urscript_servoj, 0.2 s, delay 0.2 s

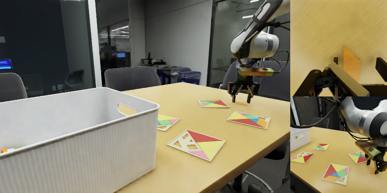R joints -39 25 12 -114 -7 140 12, 540 -282 16, 1 2 -100, 58 82 2, 68. Camera 26 535 273, 86 -45 -26, -47 -88 -2
servoj([-0.6875, 0.4441, 0.2077, -1.9953, -0.1256, 2.4421, 0.2050])
rq_move(57)

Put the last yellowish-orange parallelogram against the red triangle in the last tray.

servoj([-0.6821, 0.4798, 0.1951, -1.9477, -0.1468, 2.4296, 0.2096])
rq_move(59)
